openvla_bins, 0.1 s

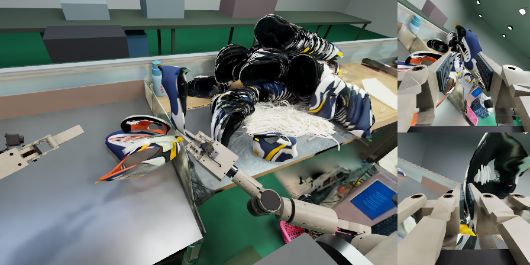R -51 0 587, -77 -58 27, 64 -71 29, 5. L -295 -1 450, 65 -49 58, 63 -9 -77, 34. Base. Head -26 45. Camera 631, 9 -72 -69

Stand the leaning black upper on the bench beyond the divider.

122 132 119 134 125 129 0 128 128 128 128 128 128 113 128 128 128 128 128
